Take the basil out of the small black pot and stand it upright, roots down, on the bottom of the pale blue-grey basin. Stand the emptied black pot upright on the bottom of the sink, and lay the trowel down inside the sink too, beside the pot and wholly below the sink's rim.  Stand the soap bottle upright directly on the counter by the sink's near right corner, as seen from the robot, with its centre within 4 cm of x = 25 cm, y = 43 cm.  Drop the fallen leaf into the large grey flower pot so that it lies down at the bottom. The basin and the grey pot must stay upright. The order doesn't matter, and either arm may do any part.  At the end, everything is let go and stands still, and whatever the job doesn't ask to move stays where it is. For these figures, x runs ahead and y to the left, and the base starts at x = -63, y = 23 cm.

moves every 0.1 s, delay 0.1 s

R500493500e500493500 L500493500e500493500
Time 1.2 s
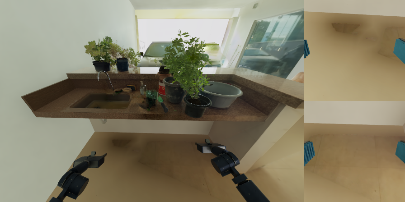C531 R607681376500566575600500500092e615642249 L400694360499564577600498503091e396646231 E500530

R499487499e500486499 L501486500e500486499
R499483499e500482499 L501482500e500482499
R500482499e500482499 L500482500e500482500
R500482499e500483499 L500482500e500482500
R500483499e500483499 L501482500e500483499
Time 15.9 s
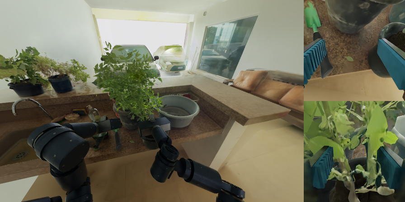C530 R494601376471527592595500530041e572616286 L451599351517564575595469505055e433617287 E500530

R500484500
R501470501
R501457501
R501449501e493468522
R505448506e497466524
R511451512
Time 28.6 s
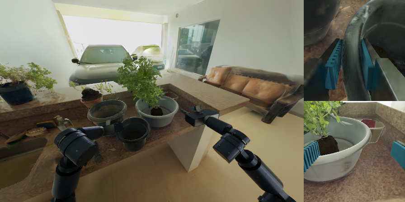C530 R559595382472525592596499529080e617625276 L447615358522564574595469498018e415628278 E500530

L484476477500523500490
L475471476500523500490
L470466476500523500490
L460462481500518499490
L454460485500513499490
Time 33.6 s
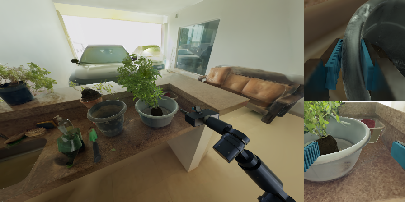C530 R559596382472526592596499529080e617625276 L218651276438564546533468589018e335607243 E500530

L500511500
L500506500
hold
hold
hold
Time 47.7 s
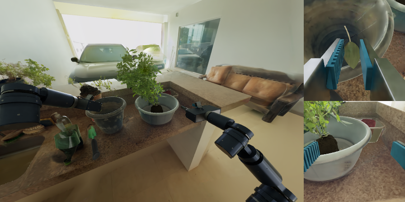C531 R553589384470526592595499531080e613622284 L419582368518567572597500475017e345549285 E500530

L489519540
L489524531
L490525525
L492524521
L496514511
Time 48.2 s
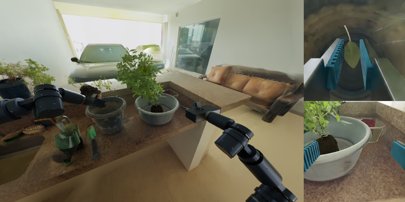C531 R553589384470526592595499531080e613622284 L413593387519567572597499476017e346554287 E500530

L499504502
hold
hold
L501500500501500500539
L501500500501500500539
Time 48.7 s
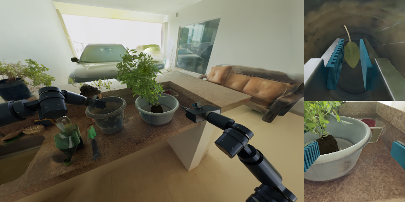C531 R553589384470526592595499531080e613622284 L412595389518567572597500476023e347556288 E500530

L499501500500500500526
hold
hold
hold
hold
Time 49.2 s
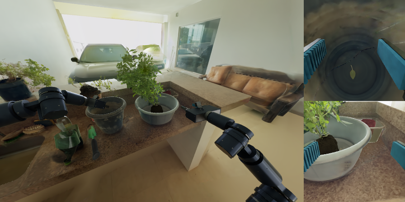C531 R553589384470526592595499531080e613622284 L412595389518566572597500475055e346555287 E500530

L499493493
L497485487
L494478482
L493474478
L494477481
L495482485
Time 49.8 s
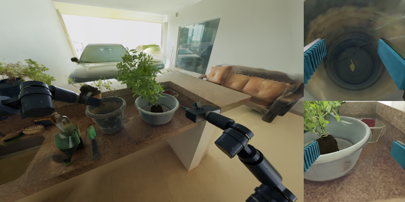C531 R553589384470526592595499531080e613622284 L410585380519566573597500475055e343552284 E500530

L497490492
L499498498
hold
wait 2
L501502487501494500500
L502504474501488500500
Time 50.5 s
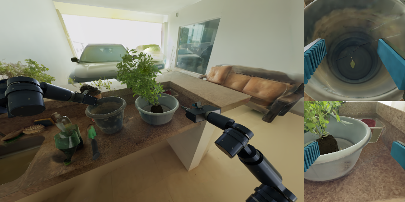C531 R553589384470526592595499531080e613622284 L410582376517566573597499478055e342550283 E500530

L503507459502483501500
L503508448504478501500
L503515446503476501500
L502522448502476501500
L501538457498478501500e548492528
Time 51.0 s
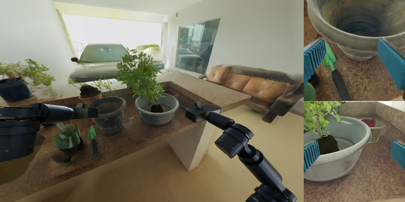C531 R553589384470526592595499531081e613622284 L411588352487563577598497518055e352546289 E500530

L502551466495480499500e546505526
L499557473494481499500
L498560478493483499500
L498550483493486499500
L499537487495489499500
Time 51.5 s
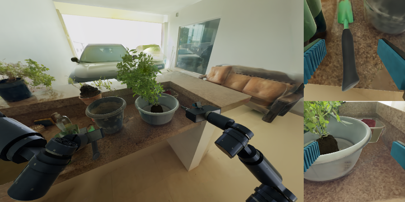C531 R553589384470526592595499531081e613622284 L411615336463570561585498553055e372551302 E500530

L500520493498495499500
L500505498
hold
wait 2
L496510506
L491519512
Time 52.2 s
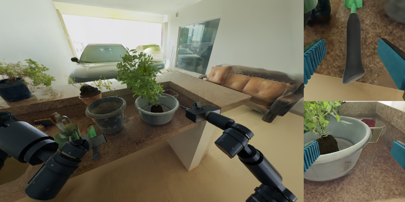C531 R553589384470526592595499531081e613622284 L410623334460572556581499559055e374557303 E500530

L489525515
L488527516
L490523513
L492518510
L493517509
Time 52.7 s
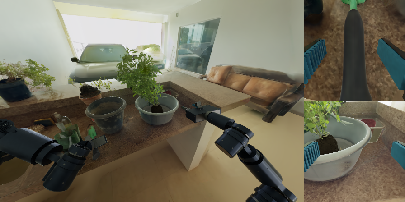C531 R553589384470526592595499531081e613622284 L405635341460572556581499559055e369564302 E500530

L494517509
L495513507
L496509505
L496508505
L496508505
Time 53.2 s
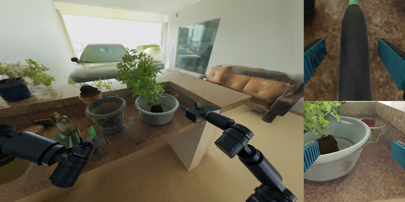C531 R553589384470526592595499531081e613622284 L402642345460572556581499559055e366567301 E500530

L498505503500500500460
L499502501500500500460
L500500500500500500463
L500500500500500500470
L500501500500500500470
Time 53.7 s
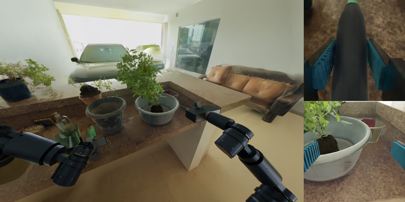C531 R553589384470526592595499531081e613622284 L401643346460572556581499559030e366568301 E500530

L500501500500500500470
L501491498
L502483497
L503480497
L503480497
L502489498e500499500
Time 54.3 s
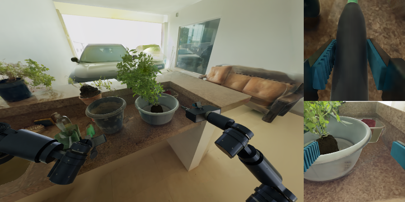C531 R553589384470526592595499531081e613622284 L402637345460573556580499559030e366565301 E500530

L500498500e499504500
hold
hold
hold
L504487494499500502490
L507473488498500504490
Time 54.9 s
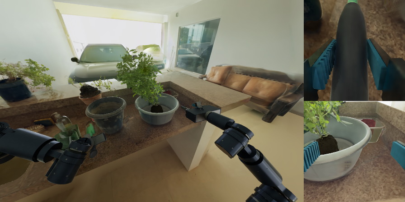C531 R553589384470526592595499531081e613622284 L402634344459573555581500559030e367563301 E500530

L509464484498499506490
L511458482498499507490
L504454485500497507490
L497453490503495507490
L488454494506493507490
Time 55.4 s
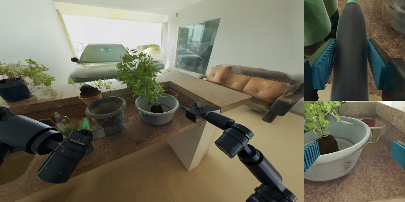C531 R553589384470526592595499531081e613622284 L406613336449568552578511562030e376550303 E500530

L479455498509491507490e508460490
L466464500508490505490e491462485
L456471499506490502490
L445483499504489499490
L439492499503490497490e447493474
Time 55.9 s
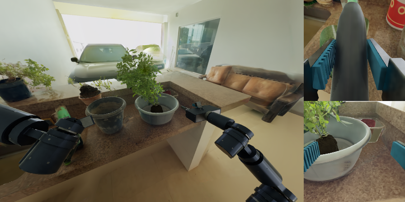C531 R554589384470526592595499531081e613622284 L389593335435557549565508576030e372536296 E500530

L437495498502491496490e444495468
L437495498502491496490
L436499497502490495490
L436503495502490495490
L438511492501490495490
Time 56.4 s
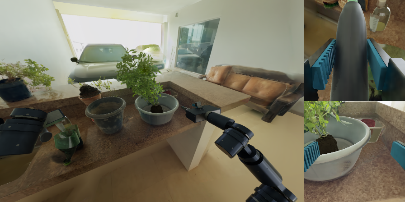C531 R553589384470526592595499531081e613622284 L354591333431560540551501586030e344539279 E500530

L440517490500491495490
L442523488499492495490
L444527486499492495490
L445528485498492496490
L445529485498492496490
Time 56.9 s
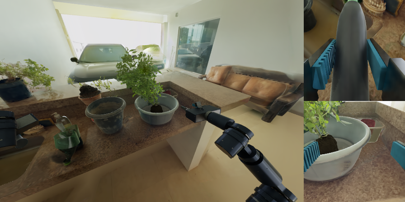C531 R553589384470526592595499531081e613622284 L323601327431566529538499593030e326553259 E500530

L447531487499493495490
L447532487499493495490
L450537490499493496490
L454542494499493497490
L459548498499495497490
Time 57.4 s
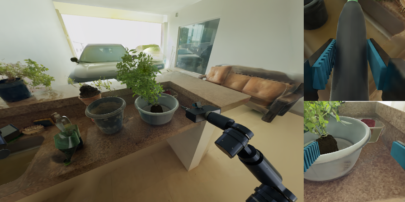C531 R553589384470526592595499531081e613622284 L295619320433572518525499597030e320564243 E500530

L464551502499496498490
L469552504499497498490
L472552504499497498490
L481546503
L489540501
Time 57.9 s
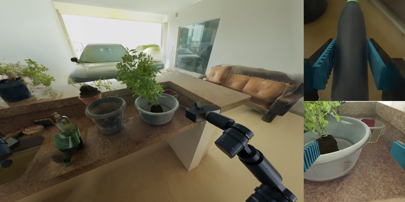C531 R553589384470526592595499531081e613622284 L277646321435575512518499598030e320567245 E500530

L494538500
L498537501e504499519
L499528500e504498516
L498518500
L500513501
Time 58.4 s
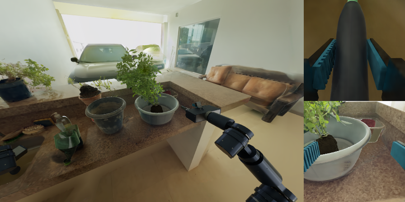C531 R553589384470526592595499531081e613622284 L275664322435575512518499598030e322568253 E500530

L500512500
L500511500
L500512500
L500507500
hold
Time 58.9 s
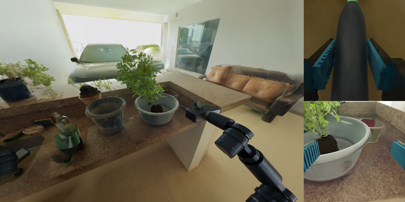C531 R553589384470526592595499531081e613622284 L275670322435575512518499598030e323569256 E500530

hold
hold
L500500499500499499522
L500500500500499499522
L500501500500500500514
hold
